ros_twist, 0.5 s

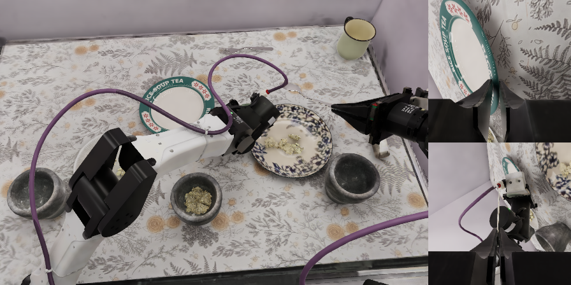R 353 -248 218, 68 56 -48, -53 -8 -84, 2. L 423 19 38, 72 27 -64, -46 -51 -73, 10. Camera -11 -11 746, 47 1 -88, 2 -100 0

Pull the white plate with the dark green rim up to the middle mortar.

right_twist: {linear: {x: 0.000, y: 0.000, z: 0.000}, angular: {x: 0.00, y: 0.00, z: 0.00}}
right_gripper: {position: 0.000}
left_twist: {linear: {x: -0.138, y: -0.076, z: -0.001}, angular: {x: 0.00, y: 0.00, z: -0.04}}
left_gripper: {position: 0.000}
